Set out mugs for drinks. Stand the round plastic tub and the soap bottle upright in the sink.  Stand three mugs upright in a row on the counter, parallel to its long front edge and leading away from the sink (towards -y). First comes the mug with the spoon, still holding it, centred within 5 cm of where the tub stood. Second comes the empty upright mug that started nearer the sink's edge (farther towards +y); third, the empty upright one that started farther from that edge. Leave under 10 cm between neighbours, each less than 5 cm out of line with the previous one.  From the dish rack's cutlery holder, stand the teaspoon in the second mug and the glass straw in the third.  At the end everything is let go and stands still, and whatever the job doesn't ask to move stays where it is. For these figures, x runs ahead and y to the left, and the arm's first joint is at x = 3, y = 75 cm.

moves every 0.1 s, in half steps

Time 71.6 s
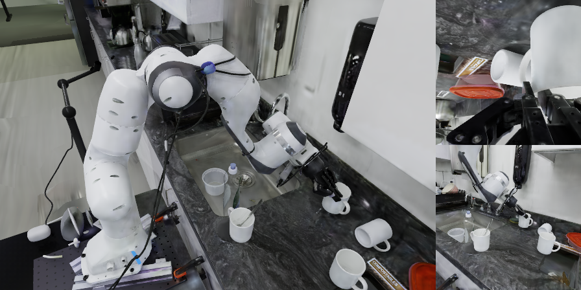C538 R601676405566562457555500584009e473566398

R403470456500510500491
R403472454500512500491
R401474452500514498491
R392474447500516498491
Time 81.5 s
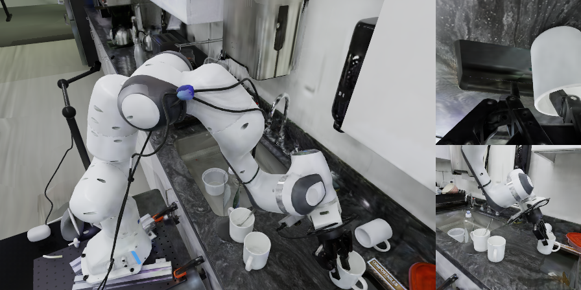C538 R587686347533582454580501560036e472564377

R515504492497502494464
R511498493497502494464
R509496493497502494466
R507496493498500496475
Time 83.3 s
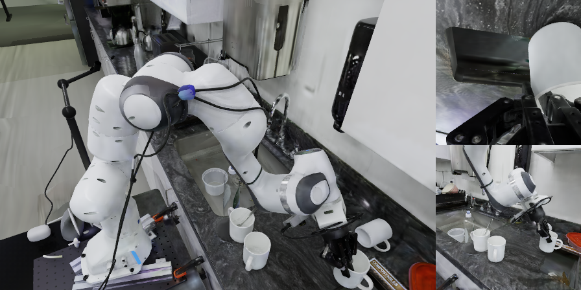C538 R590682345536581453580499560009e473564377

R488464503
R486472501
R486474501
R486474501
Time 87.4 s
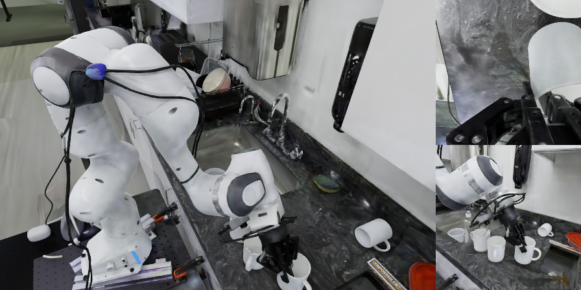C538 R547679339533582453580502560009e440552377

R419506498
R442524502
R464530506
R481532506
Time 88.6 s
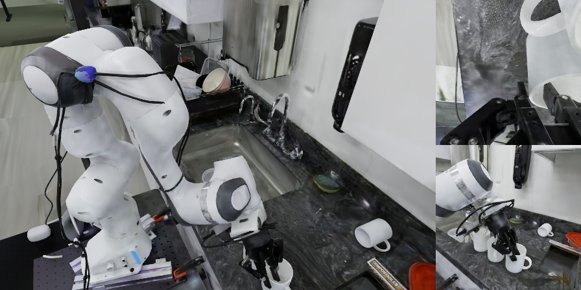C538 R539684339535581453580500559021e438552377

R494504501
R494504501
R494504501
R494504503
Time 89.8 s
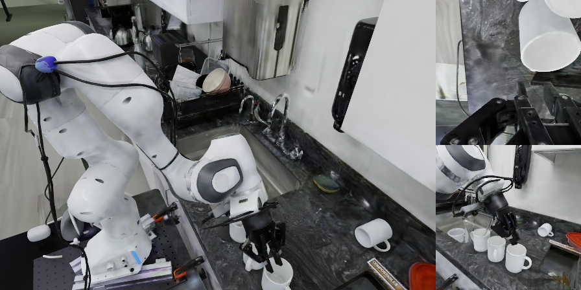C538 R538667341536581453581498559021e421551379

R479464508
R481488506
R484498506
R488500503
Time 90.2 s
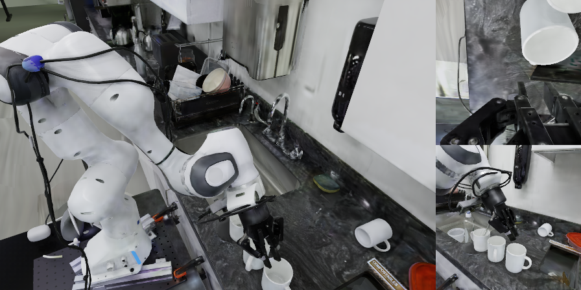C538 R537665342537580453580498559021e416552380

R490498503
R492496503
R496494502
R496496500
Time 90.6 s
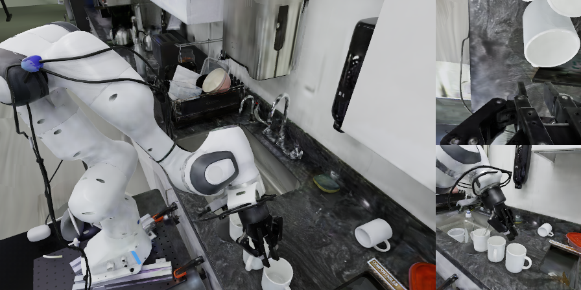C538 R536664342535581453580500559021e415552380

hold
hold
hold
hold
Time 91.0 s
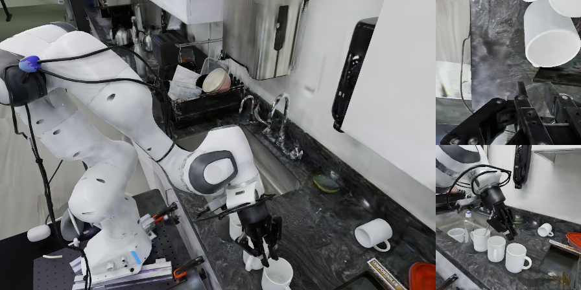C538 R535664342535581453580500559021e414552380

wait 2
R504500504e504500500
R512498517500494500500e506500497
R524496538500484502500e510498497
R539492564499474506500e516498494
R554488591499464508500e521496492
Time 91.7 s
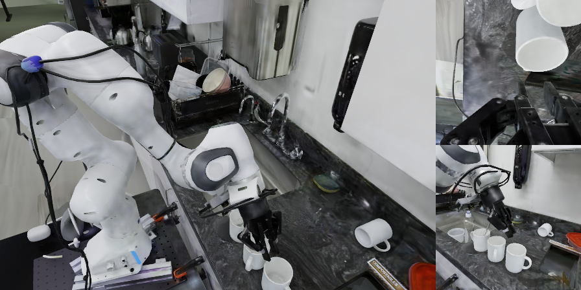C538 R537664348536582456575502566021e414552379

R566482616497454508500e529496491
R573480641495446511500e537494492
R575482665493436513500e548494495
R572484692493430515500e556494498
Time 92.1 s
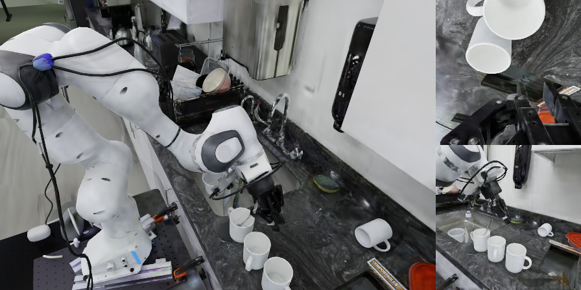C538 R545661370544583466554506584021e416552377

R566484714491422515500e564492501
R555484738491416515500e569492507
R541484757489412513500e572494515
R520484773489406513500e571494523
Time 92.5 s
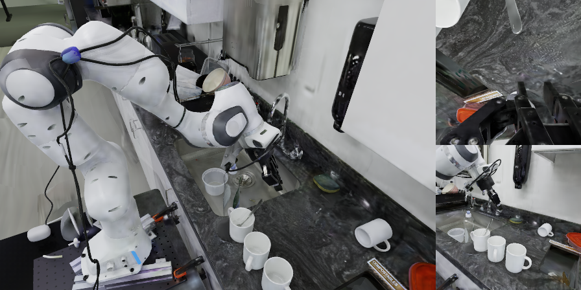C538 R549657406549586483512512599021e421552376

R496484788489402511500e570496531
R497492705491430507500e557496530
R480492711490428505500e554498535
R455490726490420505500e552498541
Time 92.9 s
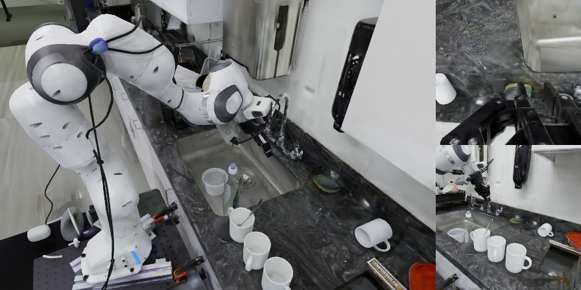C538 R544654441548588500470516594021e427551378

R419484768490406505500e551500547
R439490707494430503500e543500544
R417490712494428501500e539502550
R393492714494422499500e536502555
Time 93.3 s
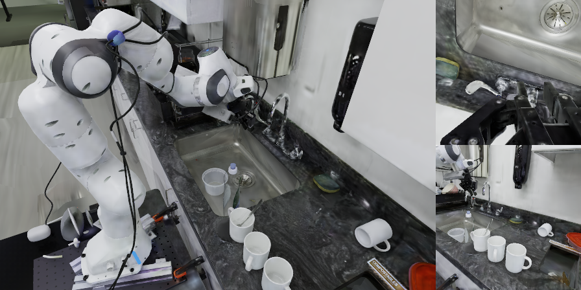C538 R529651474543589517434518573021e430551381

R354488738496410498500e532504559
R388492682498434498500e526504554
R372492678498432498500e522504556
R357492672498428496500e516504559
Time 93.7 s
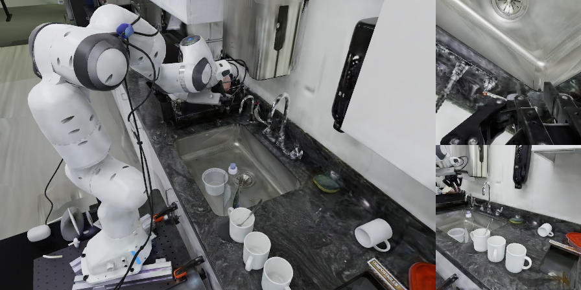C538 R506648501533590530411519542021e432551385

R320490681500418496500e513506563
R295488680502416496500e507506566
R292490662502420496500e503508564
R305492639504428496500e500508562
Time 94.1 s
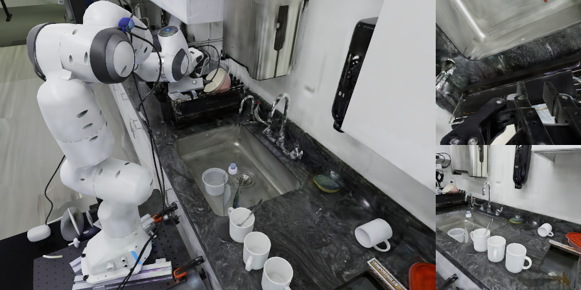C538 R472645524518589541402519500021e431551390

R325496615504436496500e498508559
R349498594504446496500e498508555
R375500577504456498500e497508551
R408502564504466498500e497508545
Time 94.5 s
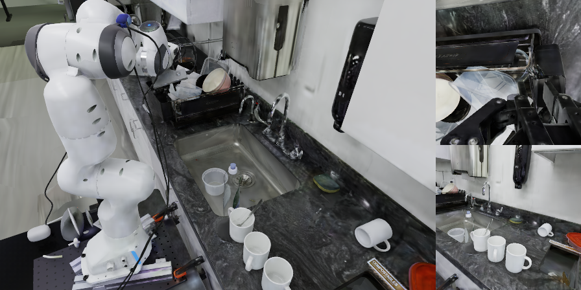C538 R447643534506589546406521472021e430552394

R443504550504478498500e498506540
R478508540504490498500e502506534
R497510532
R505510530
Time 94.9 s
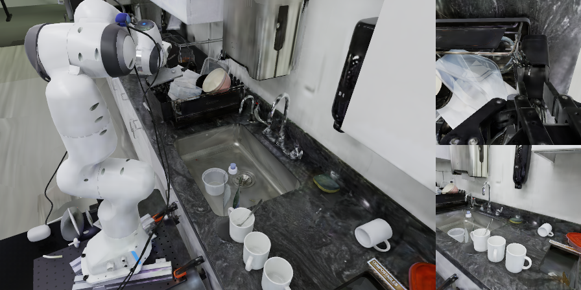C538 R441643536503589546409521466021e430552395

R507510529
R507510529
R507510529
R507510525
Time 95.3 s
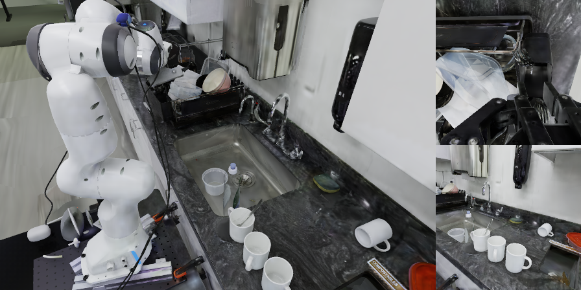C538 R441643538503588547409522466021e430552396

R504508518
R501504510
hold
R500496498
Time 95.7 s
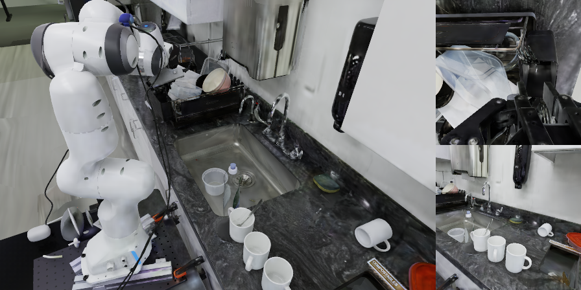C538 R442644540504588547409522466021e430553399

R500494496
R499496494
R499498494
R499498494
R499498494
R499498494
R499498494
R499498494
R499498494
R499500494
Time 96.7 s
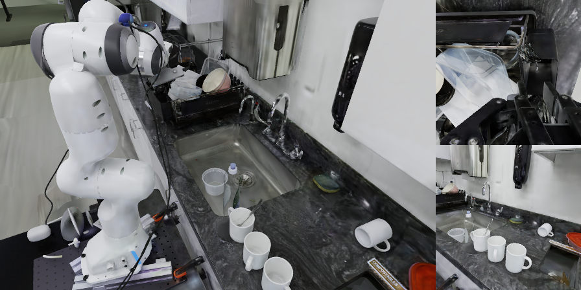C538 R442644541504588548408522466021e430553399

R499502492
R501504492
R501504494
R502502496
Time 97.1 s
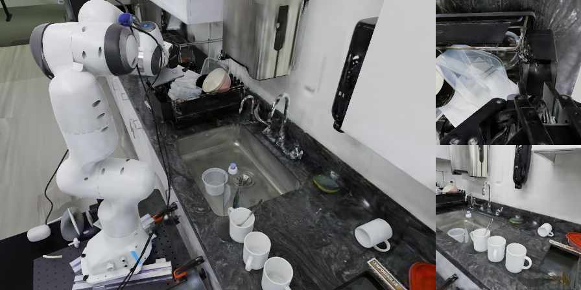C538 R442644540504588548408522466021e430553399

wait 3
R498518502
R494538505
R493552511
R492560521
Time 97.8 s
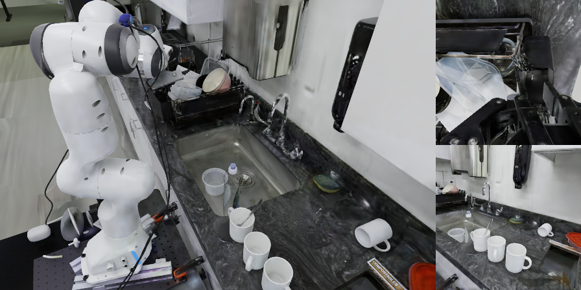C538 R441648538504589546408521466021e430553399

R495548525
R495544531
R498538534
R497530532
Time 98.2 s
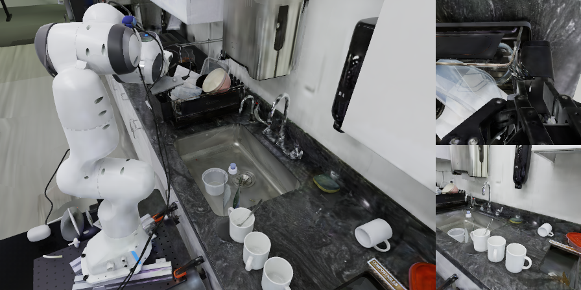C538 R441654539504589546408521466021e430554403

R498528534
R498526534
R500524534
R500520534
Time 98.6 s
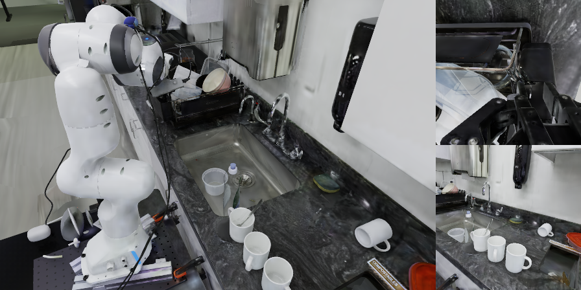C538 R441657540504589546408521466021e430554405

R500520536
R500520538
R500518536
R500514534
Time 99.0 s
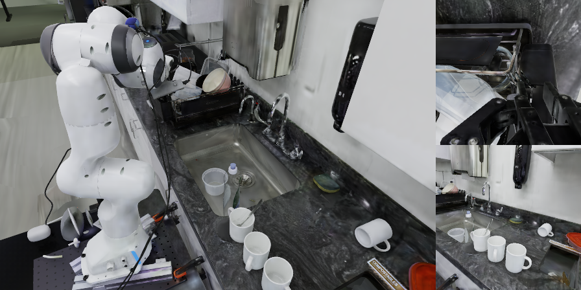C538 R441659541504589546408521466021e430555407

R499510532
R499506532
R499504530
R499504526501496506490
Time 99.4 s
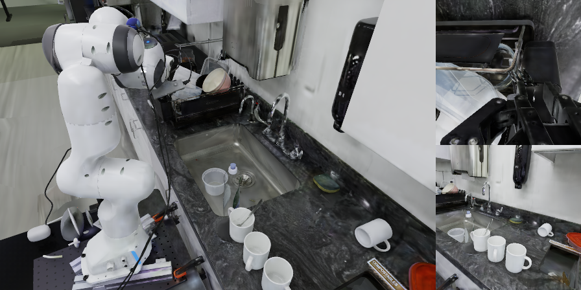C538 R441659543504588547408522466020e431556409

R498504518495494513490
R495502509489486525485
R498498500481480534494
R500494500485482528489
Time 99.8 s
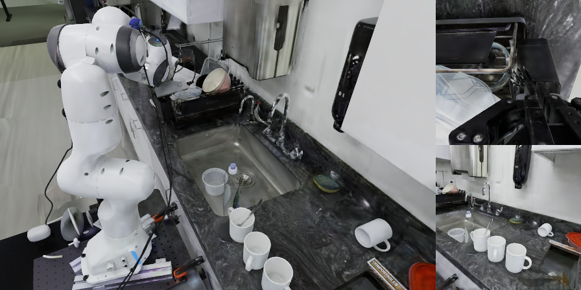C538 R441660544492590542408510462004e431557411

R500492502492486517500
R494496503497490508495
R488502497499492506500
R487502495499494506500
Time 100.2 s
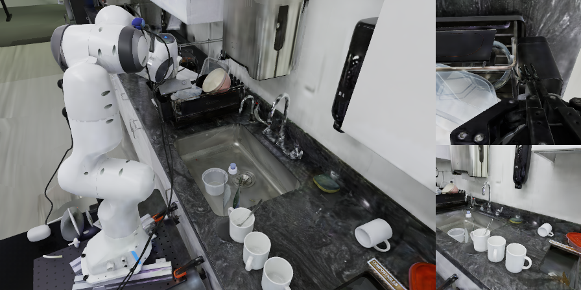C538 R441659545487591540409505459001e432557413

R491500495499494506500
R497500494
hold
hold
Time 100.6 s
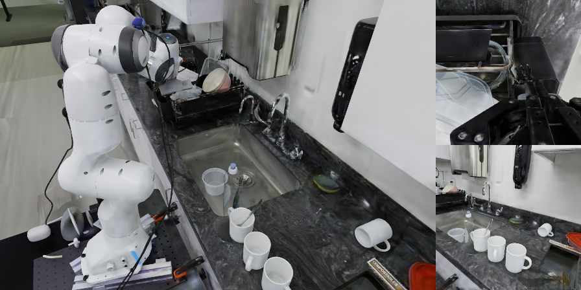C538 R441660545485591539410503457001e432557413

hold
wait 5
R502474496
R503450494
R507426487
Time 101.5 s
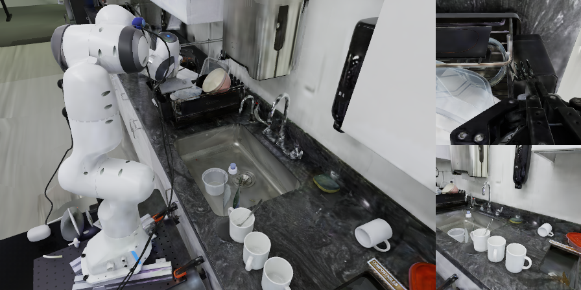C538 R440657545484591539410503456001e432557412

R510408481
R513396472
R517390468
R520380460496508496499
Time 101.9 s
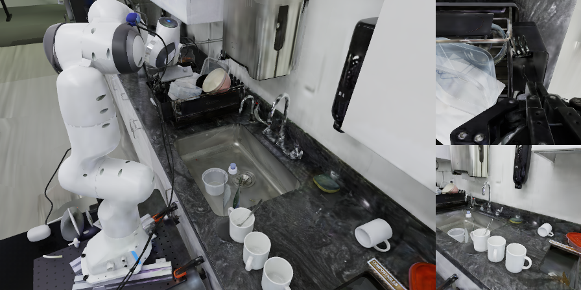C538 R441642543482590540411502455001e432554405

R525370453494512497499
R530384443488524497499
R536400436482536498499
R538430436478544498499
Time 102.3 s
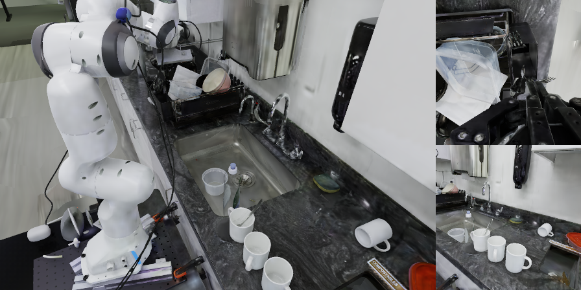C538 R444625536485592536407499464001e431552397

R538452438476548498499
R533472450480544498499
R528484463484536498499
R523490471488530497499
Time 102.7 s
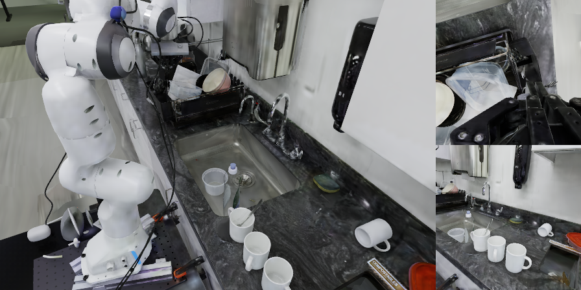C538 R447620530490595529402495481001e430552393

R522492476489526495499
R520494480491522495499
R518492480491520495499
R518490478492520497499
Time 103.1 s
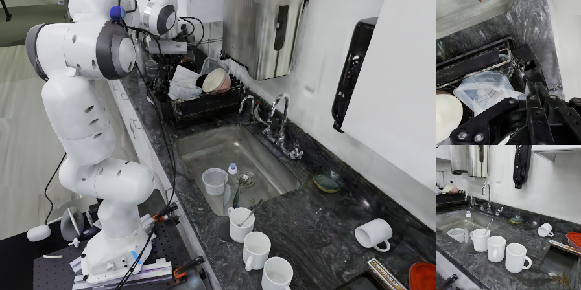C538 R448619527491596526401494490001e430552393

R518490480493518495499
R517492486495514494499
R515494488497510494499
R511496491497508494499
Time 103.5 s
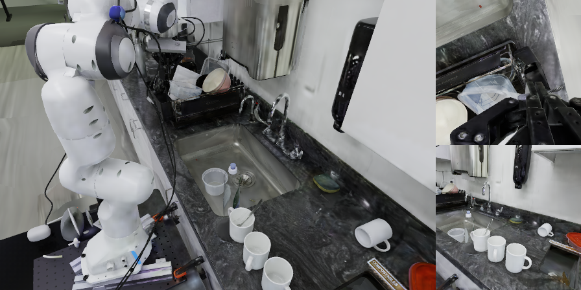C538 R449619526492597524400493494001e430552393

R511496493497508494499
R511496493497508494499
R508496495500506496499
R504498496
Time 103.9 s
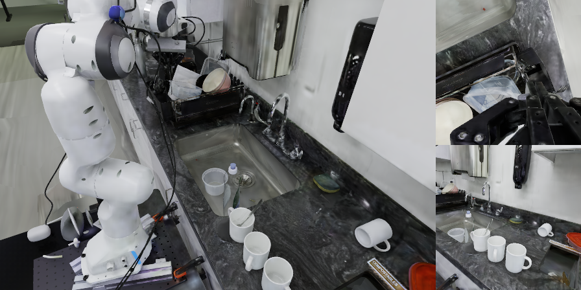C538 R450618526494597524400495497001e430552393

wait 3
R500504498
R500504498
R500504498
hold
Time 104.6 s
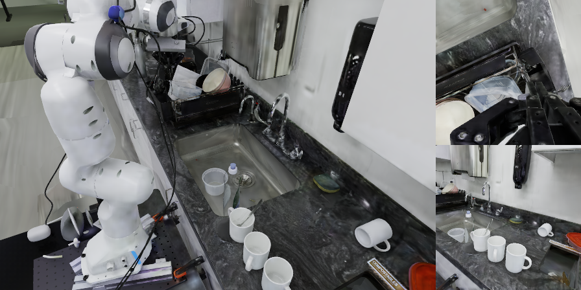C538 R450618525495597524400495497001e430552392

hold
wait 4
R508500499e500500500
R533500489500502498499e502500496
R574500474500506498499e503498490
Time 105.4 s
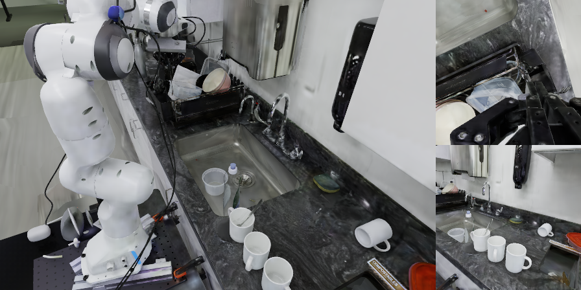C538 R452618524495597524400496498001e430552391

R620498451498508498499e504498483
R661498425498510498499e504498476
R692498396498512498499e501498468
R709498364496516498499e494498460
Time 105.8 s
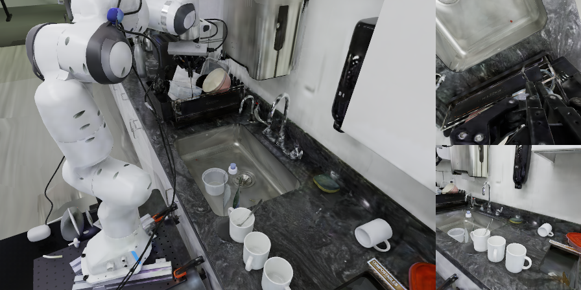C538 R477618514500597523400498506001e431551388

R714498333496518500499e488498457
R709498304496518500499e479498456
R700500276498520502499e471500457
R626500338500512504499e475500468
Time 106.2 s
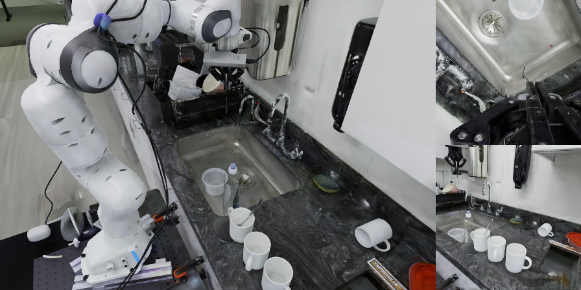C538 R512618484504598519402500519001e429551383

R610500324502514504499e467500471
R602500302502516504499e461502476
R607502254502520504499e450504481
R573500312504514504499e460502486
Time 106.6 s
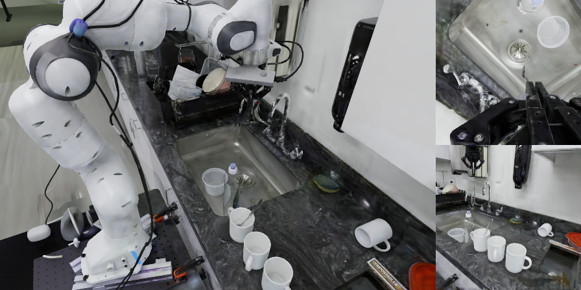C538 R531619452506598517404501529001e424551379

R556498299504514504499e455504493
R537500289504516502499e450506499
R525502258506518501499e443506508
R507502240506520501499e440508518
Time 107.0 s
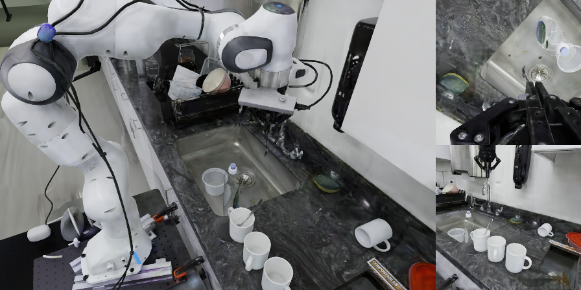C538 R539620416507598516408500539001e417552379

R484502248508520499499e440510526
R465500274508518497499e445510532
R450500306510516497499e452512537
R443500337510514497499e460510538
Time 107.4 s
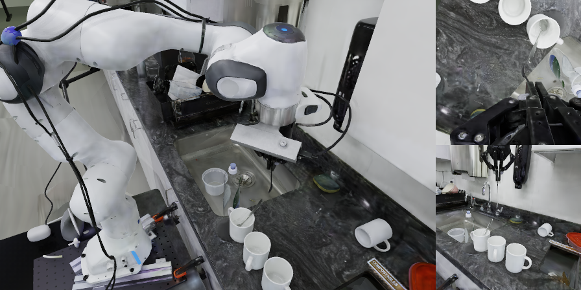C538 R534621378509598516413500550001e410553384

R444500367508512497499e468510540
R449500395508510495499e475508535
R460498426508506495499e483506528
R474496458508502495499e488504519
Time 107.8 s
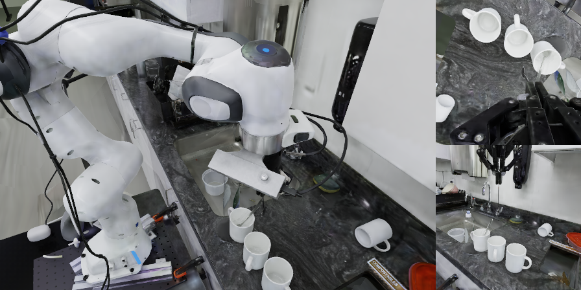C538 R526622360511598516417500556001e406554388

R486492485508500497499e493502511
R496490500506498497499
R503490508506498497499
R505490508506496497499
R505492508506496497499
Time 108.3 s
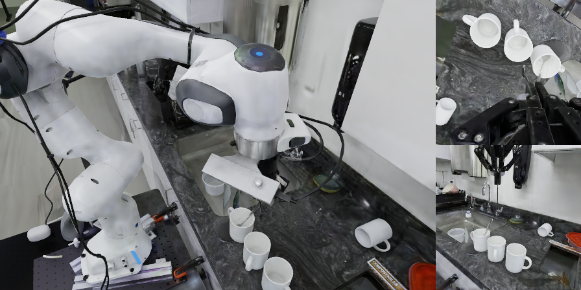C538 R525622358511598516417500556001e405555389

R505490508506496497499
R505492506506498497499
R502492502
R502494498
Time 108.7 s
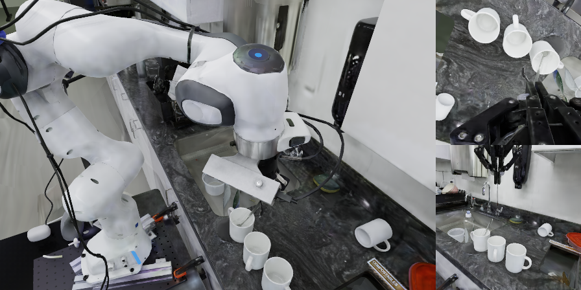C538 R525622359512597519417500556001e405555390

R502494498
R502494498
R502496500
hold
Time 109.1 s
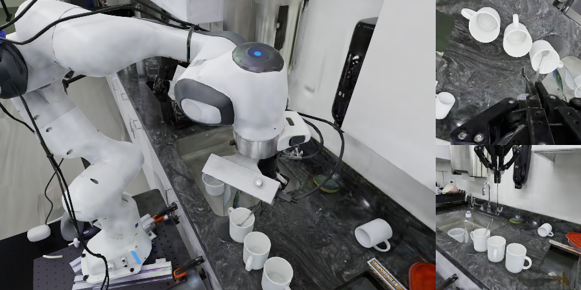C538 R525621359513597519417500555001e405555390

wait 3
R502528496502500500499
R501554492504500498499
R499582488506500495499
R500602484507500493499
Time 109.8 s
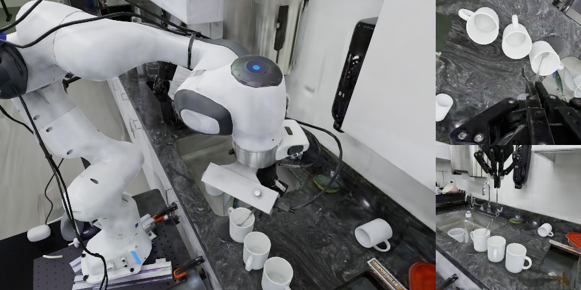C538 R525626358513597522417499555001e406555389

R500608484507500491499
R501610486507500491499
R501610488505500491499
R501598492503500494499
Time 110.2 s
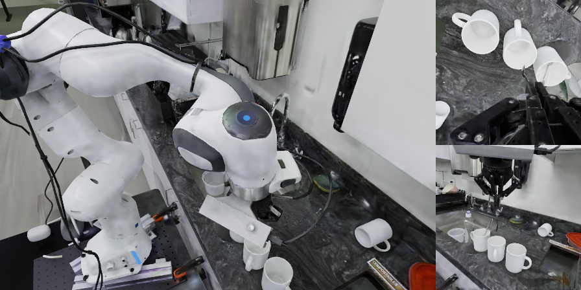C538 R524641356515595526417498555001e408554387

R502598498
R504600502
R504580504
R505584506
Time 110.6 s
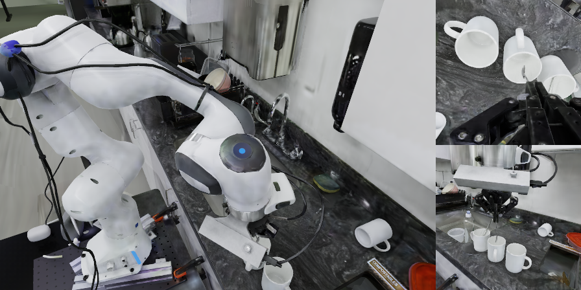C538 R524654355516595527417498555001e411553386

R507588507
R507582507
R505574508
R505560506
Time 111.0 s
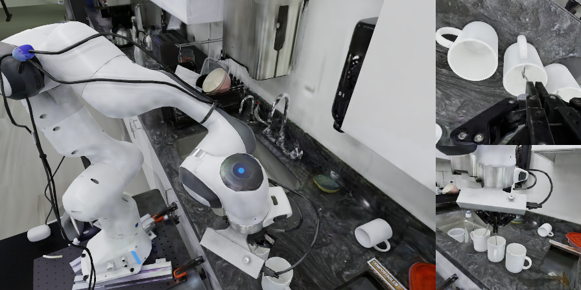C538 R525664356516595527417498555001e416552384

R504548504
R504532504
R502522504
R502514504
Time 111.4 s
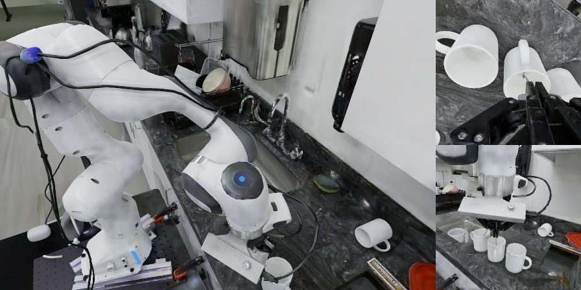C538 R525668356515595527417498555001e418552383

R502510504
R502510504498500496523
R502510504498500496523
R500510504498500496520
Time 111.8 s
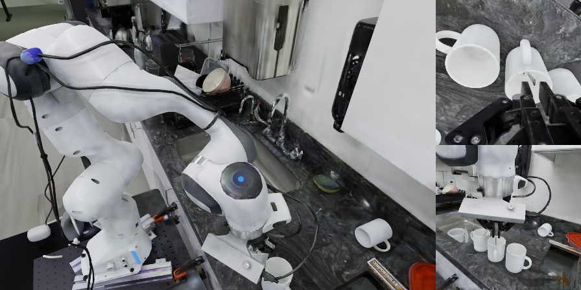C538 R525668356516595527417499556016e418552383

R498506504500500498512
R498502502
hold
hold
